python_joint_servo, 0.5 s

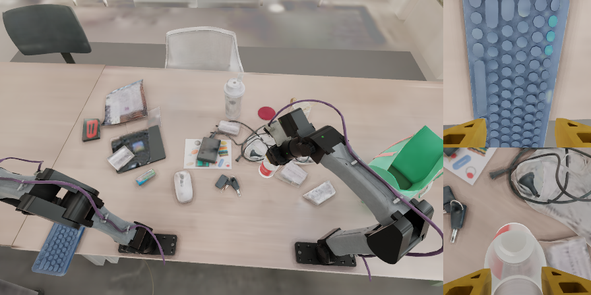R joints 34 81 78 -60 -1 -3, 277 -118 219, 37 28 -89, 60 -80 0, 28. L joints 78 102 85 -76 2 79, 70 618 131, 3 -5 -100, -2 -100 5, 42. Camera -139 36 912, 53 3 -85, 6 -100 0
right.servo_j([0.597, 1.413, 1.364, -1.039, -0.020, -0.045])
right.gripper.move(0.028)
left.servo_j([1.362, 1.780, 1.491, -1.326, 0.038, 1.382])
left.gripper.move(0.042)

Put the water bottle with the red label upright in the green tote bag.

right.servo_j([0.278, 1.535, 1.850, -1.396, -0.003, -0.067])
right.gripper.move(0.005)
